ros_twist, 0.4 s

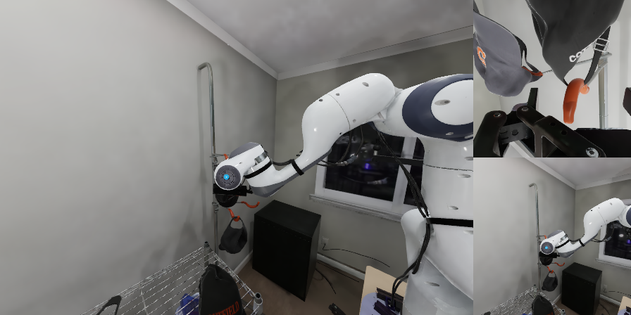R 681 70 464, 72 -68 -14, 69 72 8, 87. Camera 139 564 633, 70 -70 -16, -71 -71 0

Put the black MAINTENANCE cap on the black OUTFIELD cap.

twist: {linear: {x: 0.002, y: -0.001, z: 0.000}, angular: {x: 0.00, y: 0.00, z: 0.00}}
gripper: {position: 0.087}
